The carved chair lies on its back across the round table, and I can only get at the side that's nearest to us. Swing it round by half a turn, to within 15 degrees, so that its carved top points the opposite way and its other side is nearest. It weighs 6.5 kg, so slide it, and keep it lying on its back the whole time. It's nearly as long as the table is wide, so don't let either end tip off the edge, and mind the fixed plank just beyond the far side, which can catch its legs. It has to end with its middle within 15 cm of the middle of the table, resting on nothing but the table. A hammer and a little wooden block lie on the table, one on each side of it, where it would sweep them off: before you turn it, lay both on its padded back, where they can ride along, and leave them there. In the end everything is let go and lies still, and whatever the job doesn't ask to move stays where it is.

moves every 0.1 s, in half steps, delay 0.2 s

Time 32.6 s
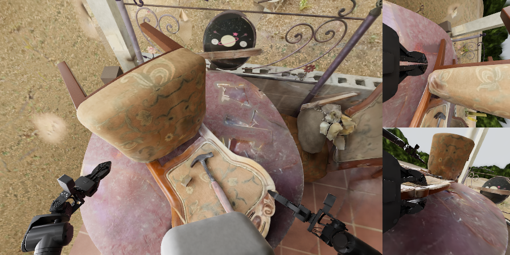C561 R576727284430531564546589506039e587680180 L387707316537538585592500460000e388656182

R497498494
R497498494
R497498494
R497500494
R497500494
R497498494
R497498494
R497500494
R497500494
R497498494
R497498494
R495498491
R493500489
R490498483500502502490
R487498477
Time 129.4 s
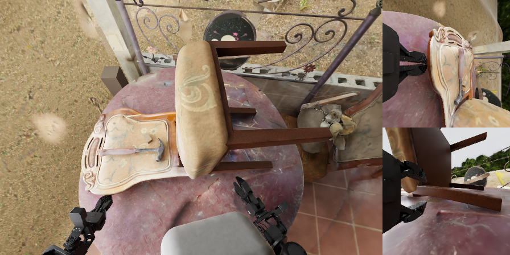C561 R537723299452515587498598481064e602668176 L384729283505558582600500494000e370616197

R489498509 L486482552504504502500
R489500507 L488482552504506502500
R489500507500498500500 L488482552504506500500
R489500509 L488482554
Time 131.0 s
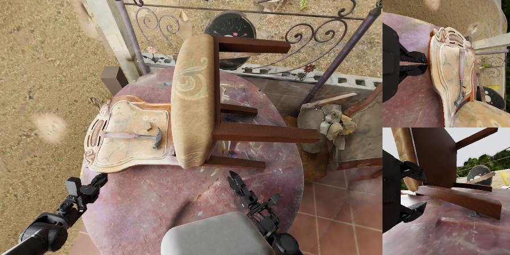C561 R530723305450515585499598482064e599674181 L373729308513560579599500483000e369620207

L500490520
R502500500 L501496508
R502500498500498500500 L502502498
R504500500 L501504492
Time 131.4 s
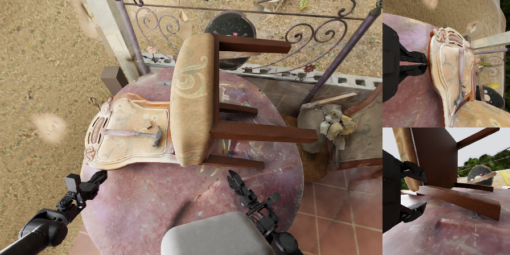C561 R530723306449515585499598482064e598674182 L372728312514559579598501482000e369621209

R506500499 L502508480
R506500501500498500500 L500510470
R504500500 L501508456
R506500501 L499508444e503492459
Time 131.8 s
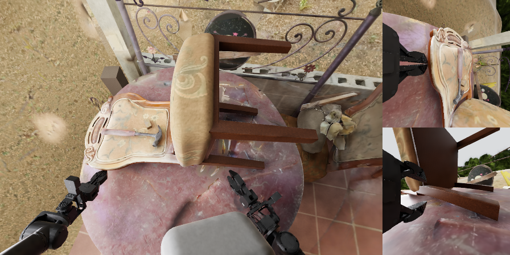C561 R530723306448515584499598482064e599674182 L373727311515556581598501481000e369622209

R504498502 L496508438494498499500e504490451
L495506444494496499500
R502500500500498500500 L498506452494498499500
L497506458
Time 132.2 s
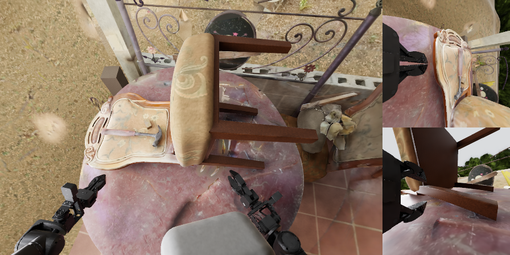C561 R531723306448515584499598482064e600673182 L373725304516556582598501481000e370620203

R504500502 L497508462
L498508468
L498510470
L497510472
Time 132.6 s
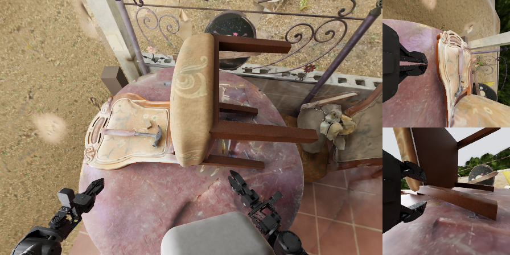C561 R531723306447515584499598481064e601673183 L373724299516556582598500481000e370618198

R502500500 L497512472
L499510472
L499510472
L497514476
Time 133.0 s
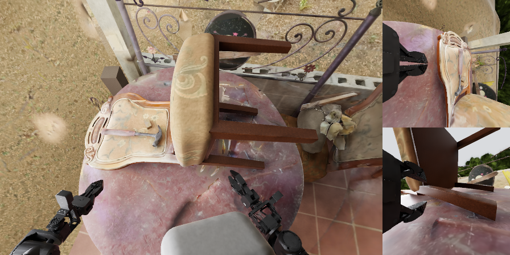C561 R532723306447515584499598482064e601673183 L373722297516556582598500481000e371617196

L498516480
L498516482
L498516482
L498516482
L498518482
L499512488
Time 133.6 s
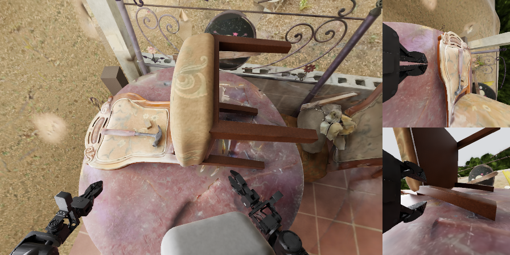C561 R532723306447515584499598482064e601673183 L373722295515556581598500481000e371616195

L499508492
L500504496
hold
hold
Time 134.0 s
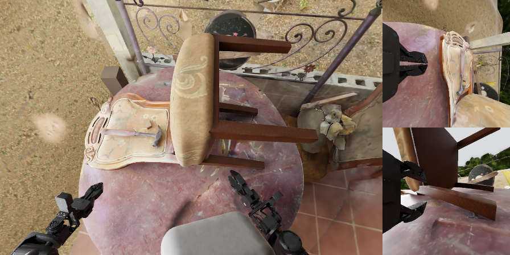C561 R532723306447515584499598482064e601673183 L373724294515557580598500481000e371616195

hold
R485502512502498502500
R468506522506498503500
R457504531509500505500
R454506532507500505500
R460502533
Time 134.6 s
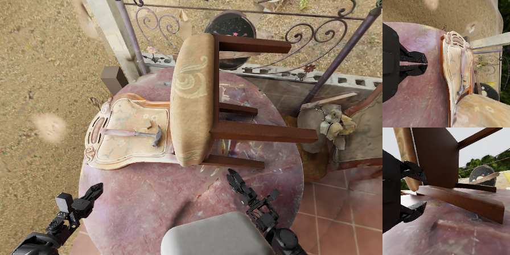C561 R528724309447512584498599484064e598676185 L373724294515558580598500481000e371616195

R468500532
R472500534
R474500535
R476498533
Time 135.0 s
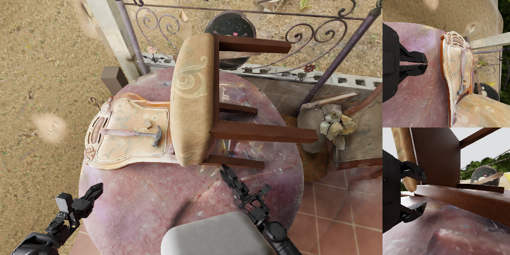C561 R521725315446510584497599486064e592681191 L373724294515558580598500481000e371616195

R478498531
R484498518
R484498518e479510511
R484498518e477512511
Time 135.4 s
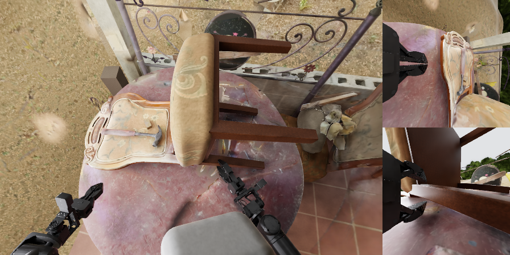C561 R518725321447510584496599486064e589684195 L373724294515558580598500481000e371616195

R489496522
R494498515
R491498511
R489498509
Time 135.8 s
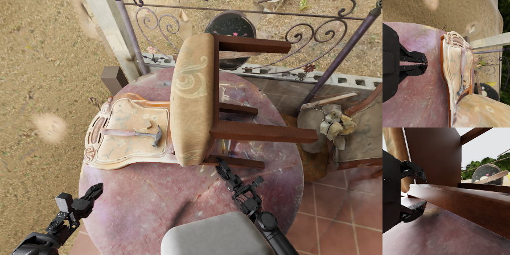C561 R516725324446510584496599486064e586686197 L373724294515558580598500481000e371616195

R489498511
R489498511
R489496511
R491496509
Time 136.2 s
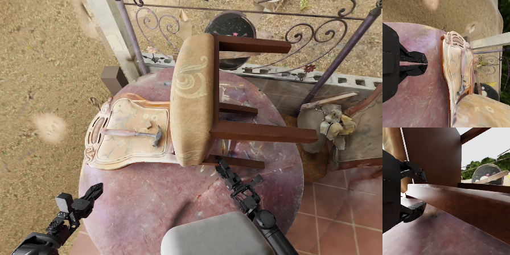C561 R515725326446510584496599486064e585687199 L373724294515558580598500481000e371616195

R493496507502500500460
R494496503502500500460
R494492503502500502460
R494492503502500502460
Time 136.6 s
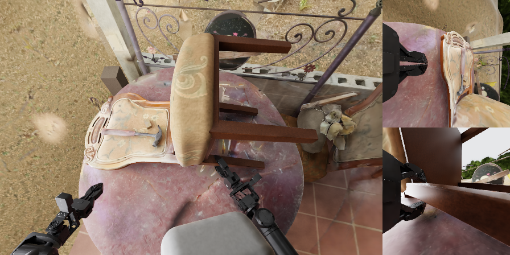C561 R514726327446510584497599486059e584687200 L373724294515558580598500481000e371616195

R494492503502500502460
R496492502
R496492502
R494492503
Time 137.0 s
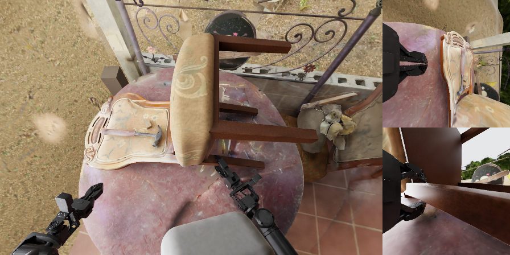C561 R514726327447510584496599486059e584687200 L373724294515558580598500482000e371616195

R494492503
R496492502
R496492502
R494492503
R494492503
R496492502
R496492502
R494492503
R494492503
R496492502
R496494500
R496494497 L502500502
R493494495
R491492493 L502502502502502500500
R489492489
R488492487
R486492484500500500490 L498498504500502502500
R484490482 L498498502
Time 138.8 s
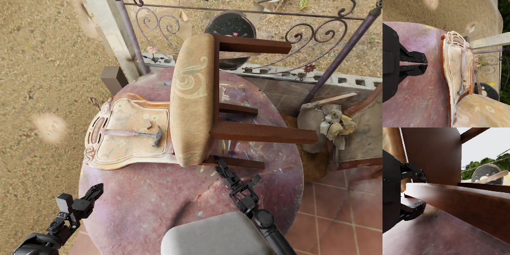C561 R514726326447510584496599487059e583687199 L374725293516557580598500481000e371617195

R483490480502500502490 L496500500502502500500
R483490480502500502490 L496502498
R483490476502502502490 L494504497500502500500
R483490474 L494500499
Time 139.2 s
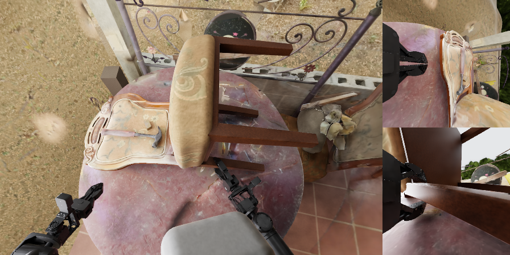C561 R513726324449510585497599486059e583687196 L373724293516557581598500480000e371617195

R482492472500500502490 L490500497
R482492472500502502490 L492500497500502500500
R482492472 L492502497
R482492472502502502490 L490502497
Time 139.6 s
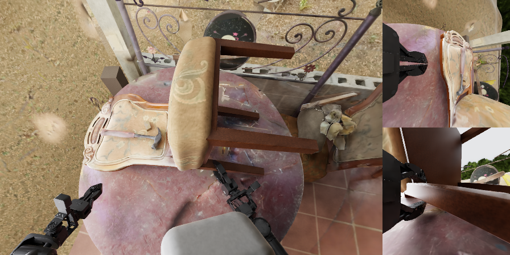C561 R512726320451510586496599486059e581686192 L372725293518557580598500479000e371617196

R480492470 L492502497
R480492468500502502490 L492502497500502500500
R480492468 L494500497
R480492470500500502490e502494484 L492500497
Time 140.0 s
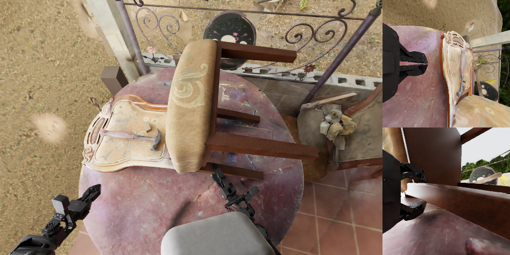C561 R510726315453510588496599487059e580686188 L370725292518557580598500478000e371617196

R480492472502502502490e502494486 L492502497500502502500
R480492470 L490502497
R480494468500500502490 L492502497
R480494470 L494500497502502500500
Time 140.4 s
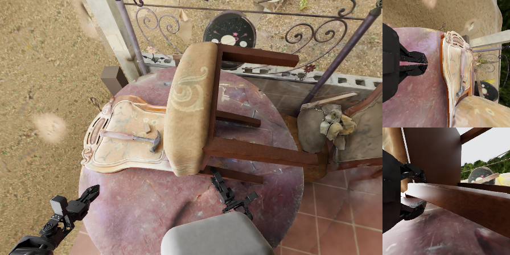C561 R509726311455510589496599487058e579685185 L369725291519557580597500477000e371618196

R480494470502502502490 L492502497
R480494470 L492504497
R480494468500502502490 L492502497
R480494468 L492500497500502500500
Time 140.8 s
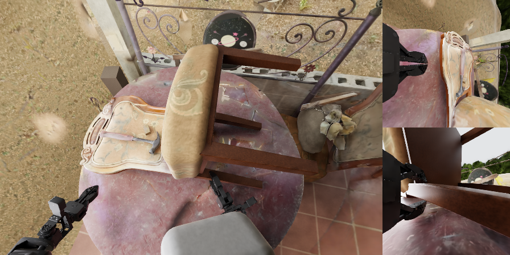C561 R507726306457509590495599487058e578684181 L367725291520556580597500476000e371618196

R480494470500502502490e501494488 L492500497
R481494474e503496494 L492502499
R483496478 L496502498
R484496482 L498500500500502500500
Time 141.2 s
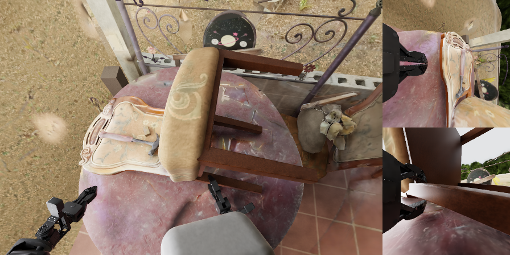C561 R505726302460509591495599487057e576683178 L366726290520556580597500475000e371618197

R484494482500500500490 L498500500
R483496480 L494500501
R484496482e506498499
R486496486e510500503
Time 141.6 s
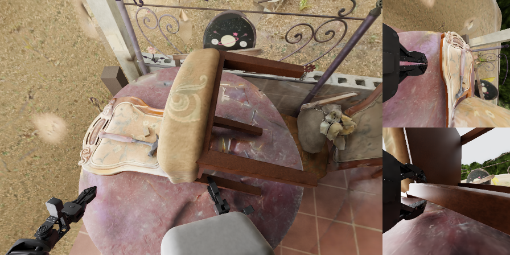C561 R504726299461510592495599487057e576682177 L365726290521556580597500475000e370619197

R486494486 L500500500500502500500
R486496488
R486496488
R489496489
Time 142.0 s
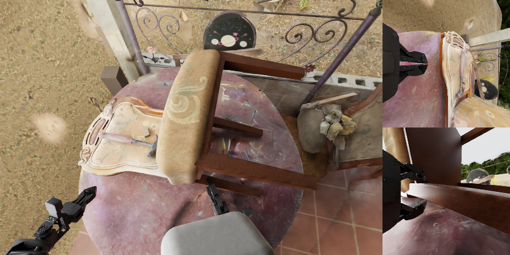C561 R504726298461510592495599487057e577682177 L365726290521556580597500474000e370619197

R489496491
R489496491
R489496491
R489496491
R489496491
R489496491
R489496491
R489496491
R489496491
R489496491
R486496488
R486496486500500502490 L500502500502502500500
R483496480 L498502500
R483496478 L496504498
R481496474500500502490 L494500499
R478496470500502500490 L492502497500502500500
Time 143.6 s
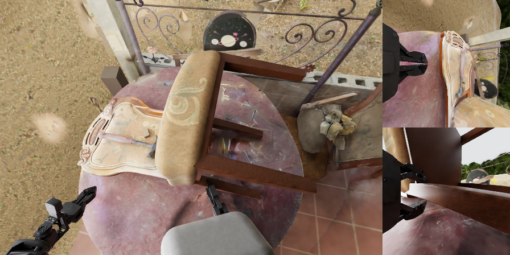C561 R503726296462510592494599487057e576682176 L365726290522556580596500473000e370619198

R478496468e495496491 L492502497
R478496468500502502490e499498494 L492502497
R478496468 L492500497502502500500
R478496470500500502490 L492500497
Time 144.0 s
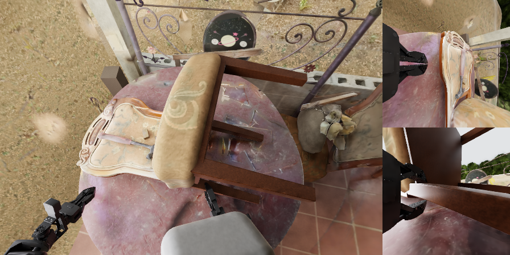C561 R501726292465510593494599487057e574681174 L363726289523556580596500473000e370620198

R478496470500502502490 L492502497
R478496468 L494502499500504500500
R476496469500502500490 L494502499
R476496469 L492500499
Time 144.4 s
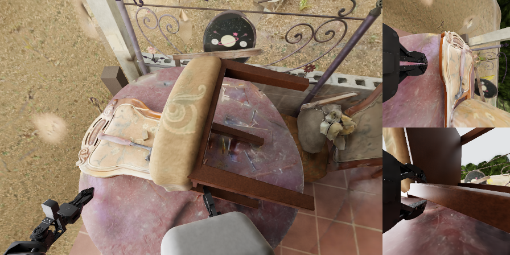C561 R499725288467510594494599488057e573680172 L362727288524556580596500471000e370620199

R476496469500500502490e498500498 L492500497
R476496469500500502490e500502502 L492500497
R477496473502500502490 L494502497502502500500
R479496474 L494502499
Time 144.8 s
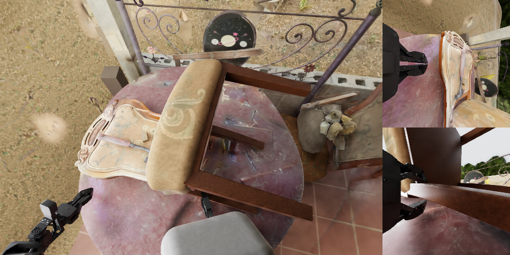C561 R497725284469510595494599488057e570680170 L360727288524556579596500471000e370621200

R481496478 L496502498500504502500
R481496478498500502490 L498500500
R484496484 L500500502
R486496488e510506513 L502500502
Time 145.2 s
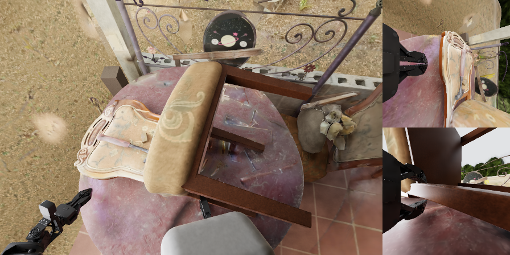C561 R495725281471509595493599489057e570680170 L359727287525556579595500469000e370622201

R493498495e521510520 L504500502502502500500
R498500500 L504500502
R498500500502496500514 L504504502
R498500500500498500512 L504502502500502500500
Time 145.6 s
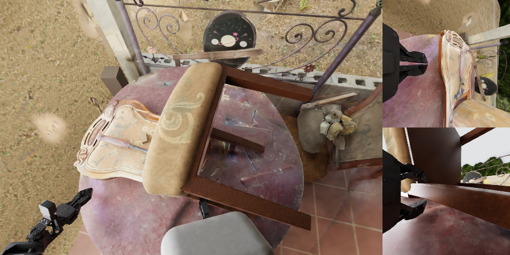C561 R495725280471509595493599488057e571680171 L360727288526555579595501469000e370622201

R504498483500496500510
R510496465500492498500 L502500502502502500500
R514500446500486498500 L504502502
R513498444500486500500 L504504502
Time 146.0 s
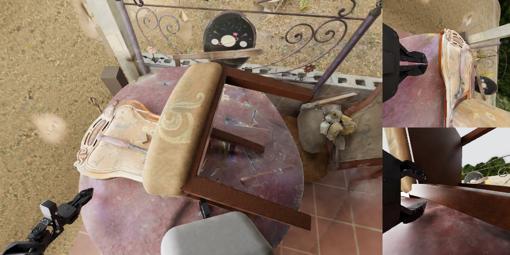C561 R496725278469509595493599488067e574680172 L361727288527555579595501468000e370622202

R514500452500488500500 L502502502500502500500
R510496463500490500500
R508496469500490498500
R505494473500492500500
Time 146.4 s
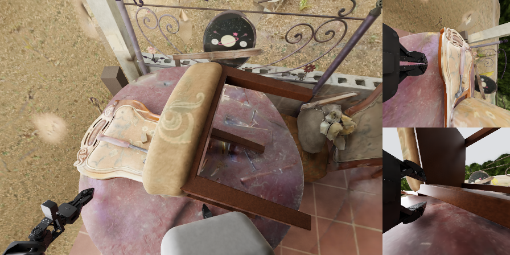C561 R498725269460509591495599488067e583675169 L361728288528555579594500467000e370623203

R504494479500494500500
R502496484500494500500 L502500502
R502496486
R502496486500496500500
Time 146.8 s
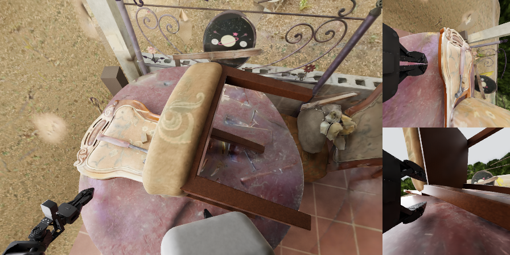C561 R500724264456509589496599488067e588673169 L361728288528555579594500467000e370623203

R502496486
R502496486500496500500
R501496488
R499498494
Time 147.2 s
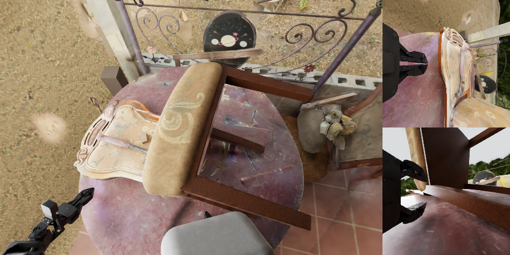C561 R500724262453509588497599488067e590671169 L361728288528555579594500467000e370623203

R500498496
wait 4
L508502519
L517504538
L524504551
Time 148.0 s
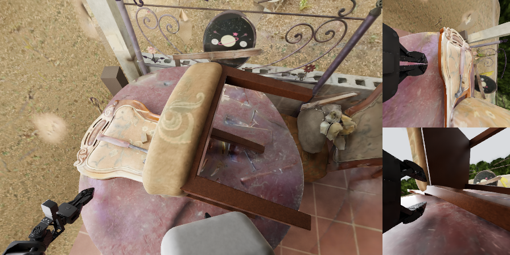C561 R500723261453509588497599488067e591671169 L362728289528555579594501467000e370623203

L524504551
L517502538
L511500525
L504502516
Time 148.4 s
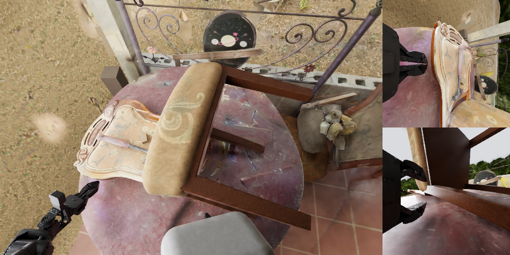C561 R500723261453509588497599488067e591671169 L366729298528555579594501467000e369624207

L504502514
L502496516
L502490520
L503486522502502500500
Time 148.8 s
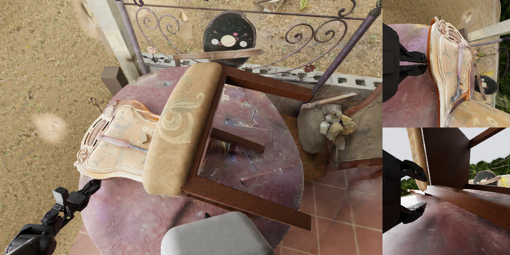C561 R500723261453509588497599488067e591671169 L367730301528555579594500466000e369624209

L503482526
L504478532
L504474536506502499500
L505472542508502499500
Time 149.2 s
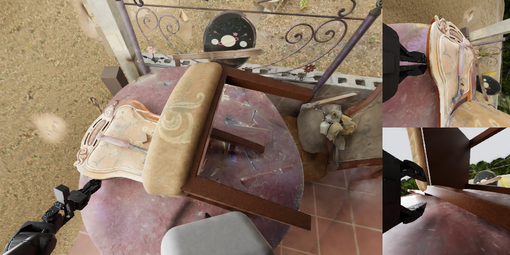C561 R500723261453509588497599488067e591671169 L367731301528557577594500466000e369624209

L506468548510502499500
L506466552510504499500
L504464552510504499500
L505464556510504499500
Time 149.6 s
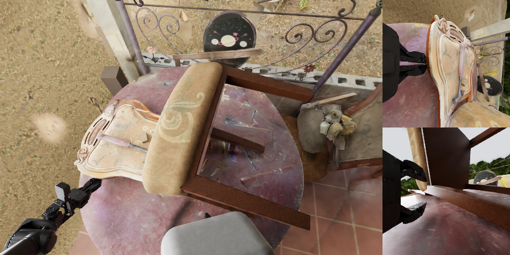C561 R500723261453509588497599488067e591671169 L367731303528559576594499465000e369624210

L507464558512504499500
L508466564512504499500
L508466566512506499500
L508466566510506499500
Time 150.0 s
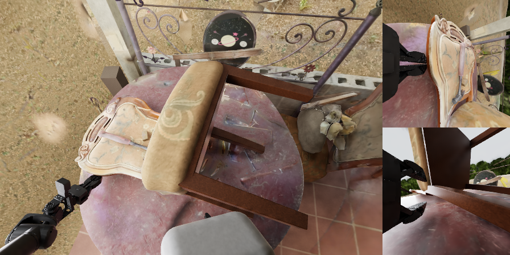C561 R500723261453509588497599488067e591671169 L366731307530559575593499464000e369625213

L508464566510506499500
L508464566510506499500
L508464568512506499500
L508464569512506499500
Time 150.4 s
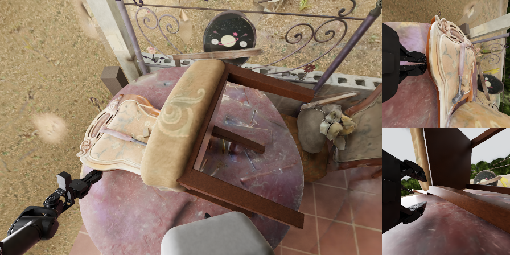C561 R500723261453509588497599488067e591671169 L366731313532559574592499461000e370626218

L510464567512504499500
L512466563510504497500
L512468563510506497500
L512468567510506499500
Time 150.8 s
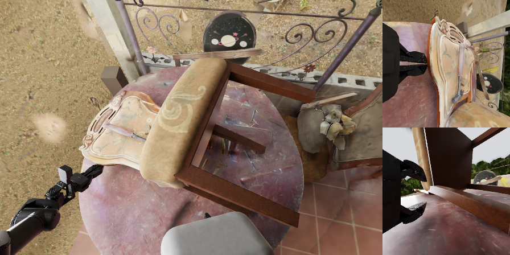C561 R500723261453509588497599488067e591671169 L366730320533559574591499459000e370628223

L512468565510504499500
L513470561510504499500
L513470557510504499500
L511480541510502497500
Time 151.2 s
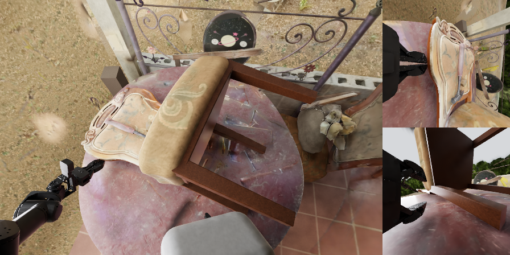C561 R500723261453509588497599488067e591671169 L366730327535559573590499457000e372629229

L511490523510502497500
L510490517508502499500
L511482525
L510472533
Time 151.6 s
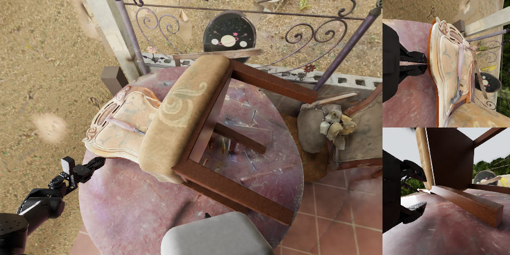C561 R500723261453509588497599488067e591671169 L366730330536557574590500457000e373631232

L511470537506502497500
L511468539508502497500
L511468541510502497500
L511466543510502499500
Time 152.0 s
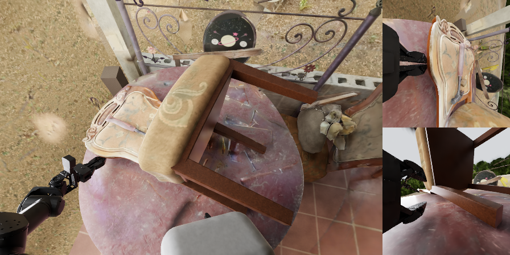C561 R500723261453509588497599488067e591671169 L366730331536558573590499456000e373631233

L511466543510502499500
L511468539510502497500
L510468535510500497500
L512468531510500499500
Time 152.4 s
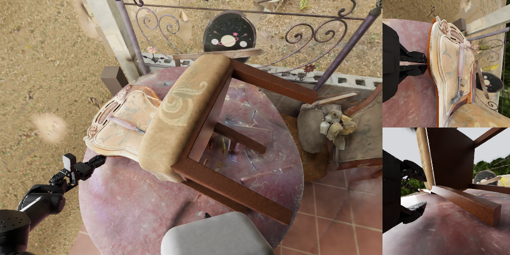C561 R500723261453509588497599488067e591671169 L366730333536559573590499456000e373631234

L512468529510502499500
L512468529510502497500
L512468529510502497500
L512470529510502497500
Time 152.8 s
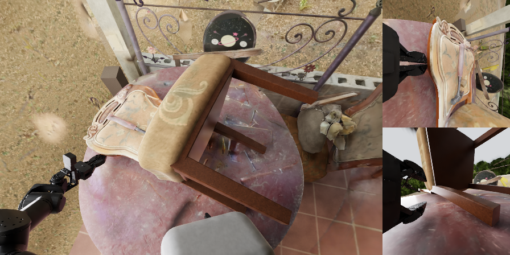C561 R500723261453509588497599488067e591671169 L366730333536559573590500456000e373631234

L512470529510502497500
L512470529510502497500
L512468529510502497500
L512468529510500497500
